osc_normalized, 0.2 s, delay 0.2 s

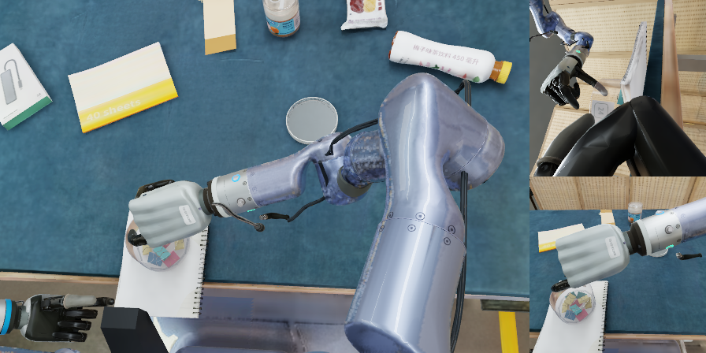R 275 73 117, 23 29 -93, -54 83 12, 105, tips -18 70 136, -24 160 138, -29 81 83, -46 75 77, -61 73 66. L 145 206 11, 44 -86 26, 12 -23 -97, 40, tips 15 91 120, 34 123 143, 31 75 86, 43 76 68, 56 77 54. Camera 24 -208 847, 39 16 -91, 8 -99 -14

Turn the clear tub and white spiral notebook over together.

[-0.055, 0.046, -0.034, 0.045, -0.132, 0.176, -1.00, 0.000, 0.000, 0.000, 0.000, 0.000, 0.000, 0.000, 0.000, 0.000, 0.000, 0.000, 0.000, 0.000, 0.000, 0.000, 0.024, -0.057, 0.003, 0.000, 0.000, 0.000, 0.11, 0.000, 0.000, 0.000, 0.000, 0.000, 0.000, 0.000, 0.000, 0.000, 0.000, 0.000, 0.000, 0.000, 0.000, 0.000]
